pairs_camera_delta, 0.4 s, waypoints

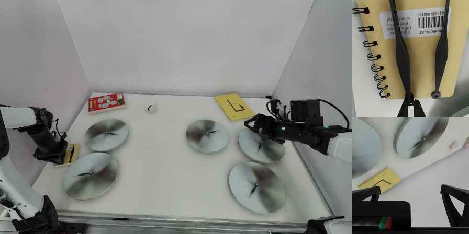R 305 43 695, -42 -2 91, -85 -35 -40, 96. L -480 184 760, 0 75 66, 99 -10 11, 9. Camera 691, 1 -73 -69

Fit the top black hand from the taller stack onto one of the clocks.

R: position x=+0 y=+0 z=+0 | L: position x=+23 y=-29 z=-37 rotation rx=+1.6 ry=-4.4 rz=-4.1 grip=-9
